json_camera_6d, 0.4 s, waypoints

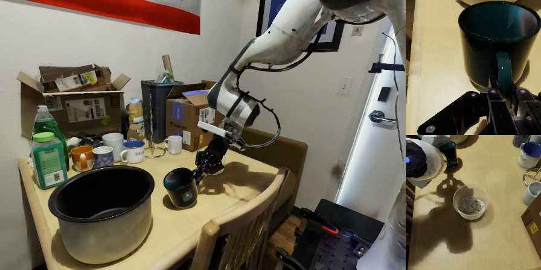R -17 151 715, -56 81 -18, -64 -29 71, 14. Camera 454, 6 -94 -32
{"arm": {"position": [-0.017, 0.151, 0.715], "rotation": [-0.527, -0.513, -0.677, -0.639, -0.286, 0.714], "gripper": 0.014}}

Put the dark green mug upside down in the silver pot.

{"arm": {"position": [-0.017, 0.112, 0.691], "rotation": [-0.705, -0.181, -0.686, -0.628, -0.288, 0.722], "gripper": 0.000}}
